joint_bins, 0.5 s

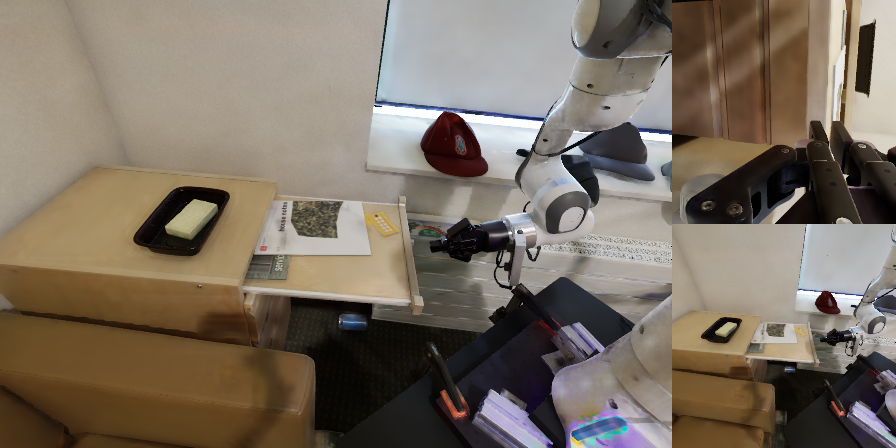R joints -36 61 -13 -113 79 93 -85, 412 -141 -27, 50 82 -28, 19 21 96, 12. Camera 76 408 525, 62 -44 -65, -54 -84 6

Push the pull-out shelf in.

134 133 138 130 139 136 127 35
